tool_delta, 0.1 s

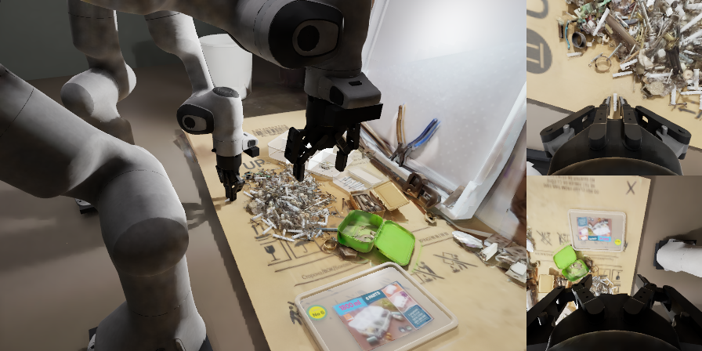R 108 345 570, -3 100 -1, -90 -3 -44, 85. L -101 626 902, -1 100 1, 61 1 -79, 17. Camera 647, 0 53 85, 100 0 0

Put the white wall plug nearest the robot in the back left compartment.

L501500501500500500499
